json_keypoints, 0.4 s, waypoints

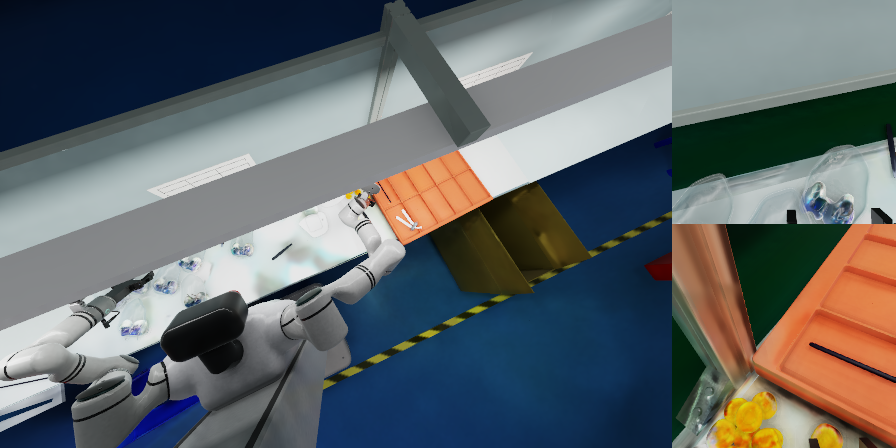R 342 -584 36, 31 -45 -84, -83 -56 0, 37. L 331 334 232, 56 -13 -82, -23 -97 -1, 64. Camera 49 -291 1020, 23 -10 -97, -39 -92 0
{"right": {"points": [305.2, -529.3, 136.7, 366.0, -567.6, 36.5, 318.7, -599.8, 36.4]}, "left": {"points": [263.4, 349.8, 329.9, 320.8, 293.5, 231.4, 340.4, 375.4, 231.9]}}

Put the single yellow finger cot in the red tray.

{"right": {"points": [304.7, -528.0, 117.1, 360.8, -568.4, 16.4, 323.2, -594.3, 16.3]}}
